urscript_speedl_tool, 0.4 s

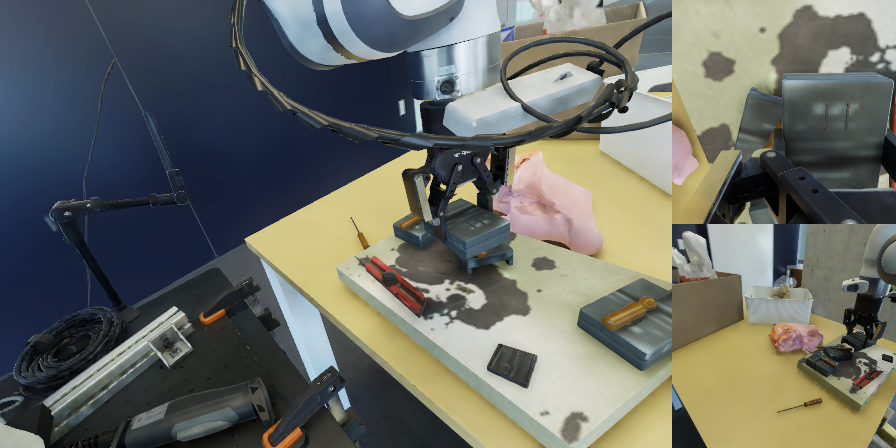R 115 249 369, 2 100 -2, -93 1 -35, 66. Camera 377, -11 49 86, 97 22 0

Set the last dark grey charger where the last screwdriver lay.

speedl(in_tool([0.128, -0.051, 0.018, 0.02, -0.01, 0.08]), a=5)
rq_move(178)
